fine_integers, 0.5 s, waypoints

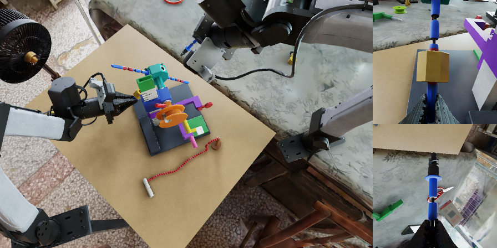R 294 -138 261, 67 23 -70, 44 64 63, 7. L 288 79 76, 1 -98 -21, -100 -2 3, 8. Camera -83 15 709, 36 -10 -93, -32 -95 -2
29370,-13793,26062,9104,22858,6679,713,28839,7862,7602,13853,-13326,10925,808

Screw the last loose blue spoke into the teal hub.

28455,-10134,26512,7646,22787,6988,0,29000,7706,7821,13748,-13442,11039,516
